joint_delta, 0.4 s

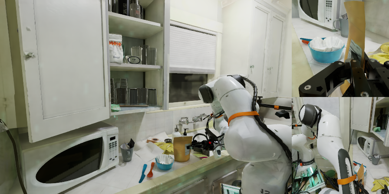R joints -59 47 -28 -115 83 70 13, 285 -416 100, 91 41 -8, 42 -91 8, 10. Camera 179 560 541, 39 -91 -10, -92 -39 0

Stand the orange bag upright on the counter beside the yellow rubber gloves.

R501497499499500498501495
